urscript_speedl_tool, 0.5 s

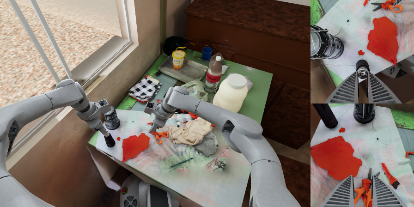R -43 943 585, -34 93 11, 29 0 96, 42. L -291 882 528, 13 99 7, 55 -1 -83, 19. Camera 1025, -2 78 63, 100 2 0

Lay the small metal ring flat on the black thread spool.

speedl(in_tool([0.031, -0.010, 0.040, -0.04, -0.03, 0.09]), a=5) # right
rq_move(188) # right
speedl(in_tool([-0.001, 0.000, 0.007, 0.00, 0.00, 0.00]), a=5) # left
rq_move(220) # left
